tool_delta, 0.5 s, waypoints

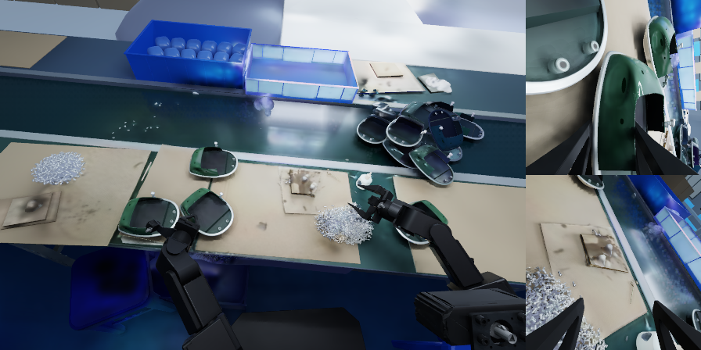R 335 649 383, -63 38 68, 43 -56 71, 64. L -201 729 317, 8 54 84, 40 -79 46, 39. Camera 775, 4 82 57, 100 -5 0

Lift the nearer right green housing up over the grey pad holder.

R515498510512511477501 L487547482497492506487
